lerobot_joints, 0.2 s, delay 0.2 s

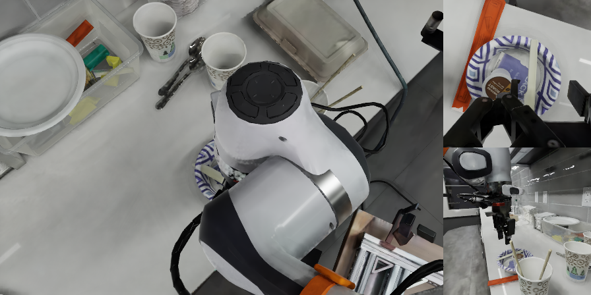R joints -18 -20 -8 -151 -3 132 -18, 365 -178 115, 2 1 -100, 10 99 1, 59. Camera 319 -20 768, 15 -29 -95, -90 -44 0
{"j1.pos": -18.3, "j2.pos": -20.4, "j3.pos": -8.3, "j4.pos": -151.0, "j5.pos": -3.1, "j6.pos": 132.5, "j7.pos": -18.2, "grip.pos": 67}

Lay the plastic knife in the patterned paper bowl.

{"j1.pos": -19.8, "j2.pos": -29.0, "j3.pos": -7.7, "j4.pos": -150.4, "j5.pos": -4.9, "j6.pos": 122.6, "j7.pos": -18.0, "grip.pos": 100}
